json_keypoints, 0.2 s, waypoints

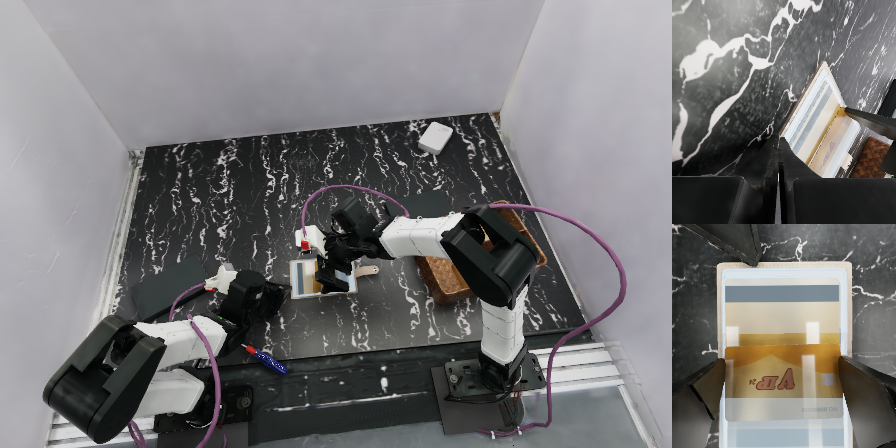R 271 39 28, -1 76 -65, 100 1 -1, 85. L 248 131 15, 72 -26 -64, 51 -43 75, 0. Camera -143 26 891, 54 -4 -84, -10 -99 -2
{"right": {"points": [272.9, -52.3, 106.2, 218.9, 37.8, 28.0, 323.6, 39.3, 27.5]}, "left": {"points": [161.5, 162.4, 92.3, 253.2, 126.9, 22.9, 243.0, 135.4, 7.9]}}

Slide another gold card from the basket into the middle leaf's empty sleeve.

{"right": {"points": [275.5, -52.3, 107.8, 222.9, 37.9, 30.1, 323.5, 40.1, 29.8]}, "left": {"points": [155.0, 162.2, 94.4, 247.0, 126.3, 25.5, 236.9, 134.8, 10.5]}}
